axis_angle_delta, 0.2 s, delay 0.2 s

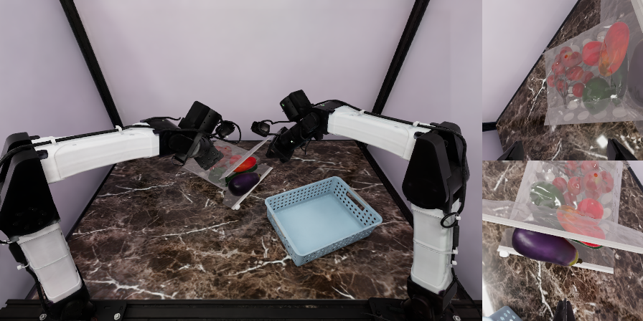R 409 -77 186, 34 51 -79, 89 -44 10, 0. L 396 119 222, 76 -8 -64, -54 -62 -57, 65. Camera -180 8 658, 77 1 -64, 0 -100 -1

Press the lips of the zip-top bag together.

right position: 0.4 4.0 -0.1; rotation: 0.17 0.36 -0.92 5.5
left position: 5.7 -0.6 -4.9; rotation: -0.48 0.86 0.17 25.6; gripper: 7.3
